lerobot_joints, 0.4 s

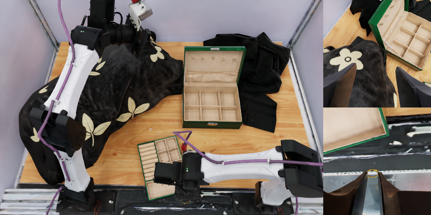R joints 83 90 61 -60 3 89, 3 -38 70, 4 2 -100, -10 -100 -2, 19. L joints -16 108 120 -45 43 24, 445 73 329, 40 -81 -42, -89 -45 1, 61. Camera -147 11 952, 49 3 -87, 1 -100 -3
{"right_j1.pos": 83.1, "right_j2.pos": 89.7, "right_j3.pos": 60.5, "right_j4.pos": -59.5, "right_j5.pos": 2.9, "right_j6.pos": 88.7, "right_grip.pos": 22, "left_j1.pos": -16.0, "left_j2.pos": 108.0, "left_j3.pos": 119.7, "left_j4.pos": -45.3, "left_j5.pos": 42.7, "left_j6.pos": 24.1, "left_grip.pos": 70}

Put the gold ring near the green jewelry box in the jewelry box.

{"right_j1.pos": 64.0, "right_j2.pos": 83.8, "right_j3.pos": 64.5, "right_j4.pos": -64.8, "right_j5.pos": 13.9, "right_j6.pos": 67.5, "right_grip.pos": 17, "left_j1.pos": -16.0, "left_j2.pos": 108.0, "left_j3.pos": 119.7, "left_j4.pos": -45.3, "left_j5.pos": 42.7, "left_j6.pos": 24.1, "left_grip.pos": 70}
